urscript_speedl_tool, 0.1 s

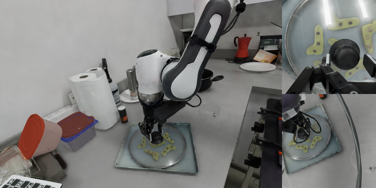R 3 432 459, 0 100 -1, -77 -1 -64, 61. Camera 488, -6 45 89, 99 13 0

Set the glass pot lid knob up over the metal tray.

speedl(in_tool([0.048, -0.007, -0.219, 0.02, -0.03, -0.01]), a=5)
rq_move(63)
